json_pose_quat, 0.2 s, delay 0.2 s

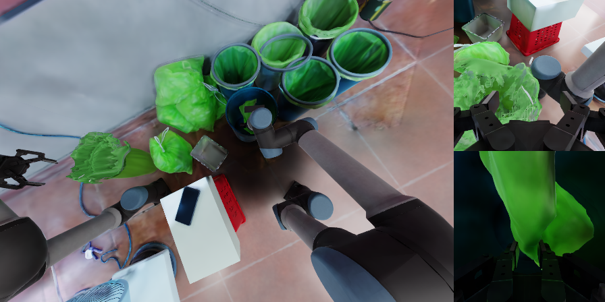R 418 -167 168, 23 5 -97, 6 -100 -4, 24. L 139 669 454, -24 -67 -71, -97 15 18, 80. Camera 164 -107 895, 14 11 -98, 1 -99 -11
{"right": {"position": [0.418, -0.167, 0.168], "rotation": [0.022, -0.992, -0.027, -0.119], "gripper": 0.024}, "left": {"position": [0.139, 0.669, 0.454], "rotation": [0.340, 0.625, -0.680, 0.178], "gripper": 0.080}}

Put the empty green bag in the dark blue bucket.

{"right": {"position": [0.416, -0.167, 0.165], "gripper": 0.007}, "left": {"rotation": [0.340, 0.626, -0.679, 0.179]}}
